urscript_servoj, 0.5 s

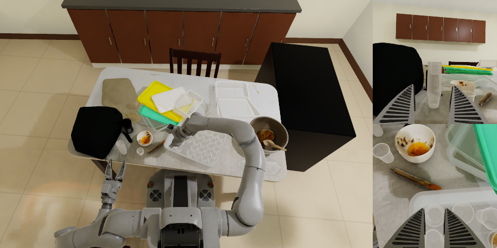R joints 16 -18 -121 -87 104 -43 -2, 532 58 50, 17 30 -94, 88 -47 1, 40. L joints 108 66 53 -79 -33 -78 38, 391 383 79, 99 -10 9, -10 -100 0, 75. Camera -97 4 1322, 52 -3 -85, -1 -100 3
servoj([0.2815, -0.3195, -2.1176, -1.5139, 1.8199, -0.7505, -0.0292]) # right
rq_move(169) # right
servoj([1.8766, 1.1440, 0.9182, -1.3822, -0.5715, -1.3613, 0.6554]) # left
rq_move(96) # left

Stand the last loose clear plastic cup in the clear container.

servoj([0.2729, -0.3194, -2.1041, -1.5002, 1.8144, -0.7668, -0.0219]) # right
rq_move(156) # right
rq_move(94) # left
